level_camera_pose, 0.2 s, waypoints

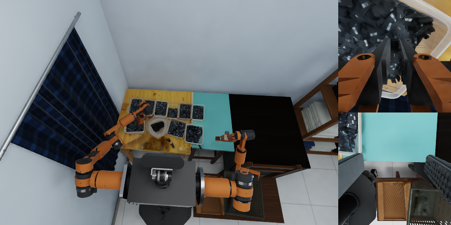R 399 1321 458, 2 97 25, 100 0 -9, 73. L -263 1463 632, -23 97 -12, 43 -1 -90, 10. Camera 1535, 0 89 46, 100 0 0
R600830364502597525600500491073 L434866408477597488543499410010

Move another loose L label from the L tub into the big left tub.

L434868409477597489543500410024
